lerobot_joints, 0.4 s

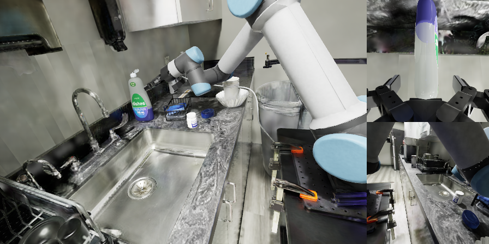R joints -215 -53 97 -194 -59 163, 781 -229 348, 91 0 -43, 0 100 0, 85. Camera 284 524 574, 37 -81 -46, -93 -35 -15
{"j1.pos": -215.1, "j2.pos": -53.4, "j3.pos": 96.9, "j4.pos": -193.7, "j5.pos": -58.6, "j6.pos": 163.4, "grip.pos": 100}

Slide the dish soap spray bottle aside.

{"j1.pos": -213.5, "j2.pos": -49.3, "j3.pos": 90.8, "j4.pos": -192.0, "j5.pos": -59.6, "j6.pos": 164.1, "grip.pos": 100}
